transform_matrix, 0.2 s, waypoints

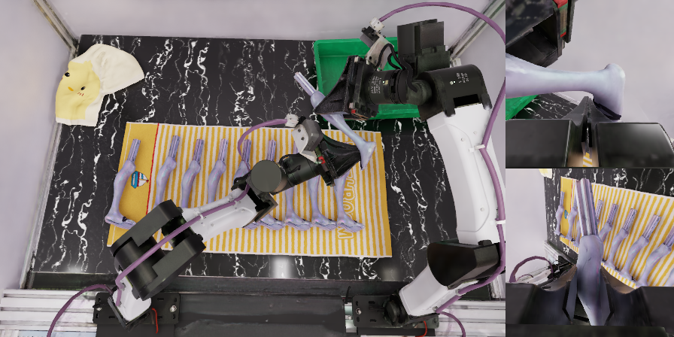R 387 -104 291, 31 69 -65, 12 -71 -69, 26. L 309 -176 267, 34 -87 36, -91 -20 37, 0. Camera 63 40 911, 31 0 -95, 1 -100 1
right matrix: 0.941 0.124 0.313 0.387 -0.137 -0.710 0.691 -0.104 0.308 -0.693 -0.651 0.291; gripper: 0.026
left matrix: 0.253 -0.906 0.339 0.309 0.449 -0.201 -0.871 -0.176 0.857 0.373 0.356 0.267; gripper: 0.000

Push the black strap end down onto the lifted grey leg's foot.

right matrix: 0.942 0.127 0.312 0.387 -0.134 -0.708 0.693 -0.103 0.309 -0.694 -0.650 0.291; gripper: 0.000
left matrix: 0.235 -0.908 0.347 0.301 0.460 -0.211 -0.863 -0.170 0.856 0.362 0.368 0.275
